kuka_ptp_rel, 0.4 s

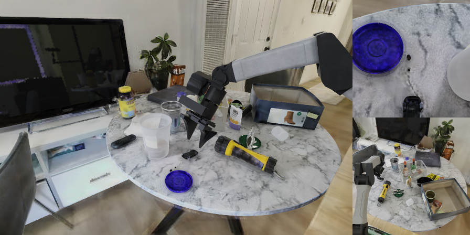R joints 19 150 128 -50 -29 -72, 513 230 72, 9 55 -83, 99 6 15, 51. Camera 161 615 433, 68 -57 -46, -64 -76 0

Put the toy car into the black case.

PTP_REL {A1 0.84, A2 2.43, A3 0.72, A4 2.37, A5 1.01, A6 0.81}
GRIP(52.5)
